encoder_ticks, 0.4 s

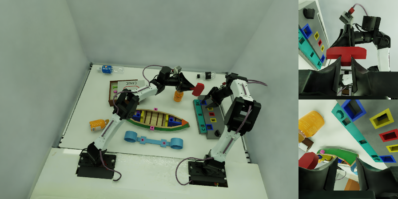R joints -15 114 95 -69 -26 24, 367 -310 123, 15 42 -90, -59 -69 -42, 41. L joints -38 147 123 16 47 -83, 432 -210 195, 10 -99 -9, 0 -9 100, 22. Camera -195 21 944, 56 2 -83, 7 -100 2
1878,3340,3127,1262,1749,2324,41,1620,3721,3444,2233,2579,1101,22

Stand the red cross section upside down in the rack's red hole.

1784,3398,3132,1161,1442,2667,41,1625,3740,3449,2283,2610,1087,0
